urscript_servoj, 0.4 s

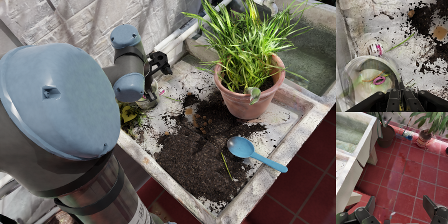R joints -72 -53 -112 -78 81 16, 368 -371 413, 47 -2 -88, -1 -100 2, 88. L joints -61 -101 -121 -40 94 -296, 503 457 71, 9 13 -99, -56 -81 -16, 5. Camera 80 -2 753, 45 42 -79, 44 -87 -22
servoj([-1.2514, -0.9165, -1.9607, -1.3686, 1.4052, 0.2726]) # right
rq_move(0) # right
servoj([-1.0601, -1.7664, -2.1048, -0.6964, 1.6424, -5.1617]) # left
rq_move(241) # left

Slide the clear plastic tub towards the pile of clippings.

servoj([-1.0646, -1.7092, -2.0824, -0.7764, 1.6428, -5.1662]) # left
rq_move(191) # left
